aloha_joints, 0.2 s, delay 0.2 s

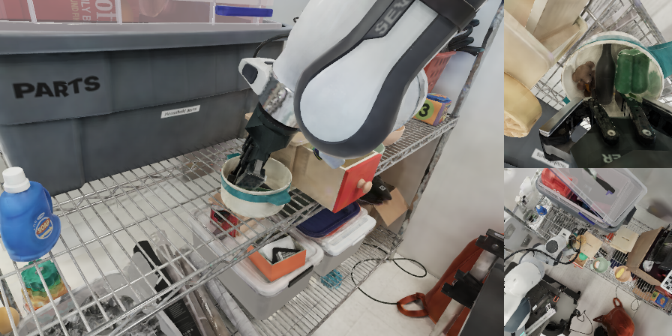R joints -3 51 7 -106 -9 180 -38, 710 66 41, 39 10 -92, -68 70 -22, 37. Camera 357 382 353, 61 -60 -51, -65 -75 10
[-0.055, 0.885, 0.115, -1.852, -0.159, 3.135, -0.659, 0.42]

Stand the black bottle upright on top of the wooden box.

[-0.056, 0.927, 0.113, -1.814, -0.164, 3.145, -0.666, 0.42]
